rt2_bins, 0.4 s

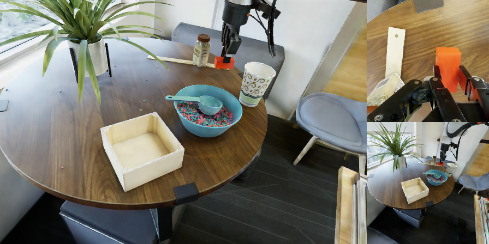R 632 -174 86, -1 -4 -100, -59 81 -3, 29. Camera 422 517 419, 32 -67 -67, -85 -51 11

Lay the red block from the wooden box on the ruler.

0 142 96 115 129 128 116 254
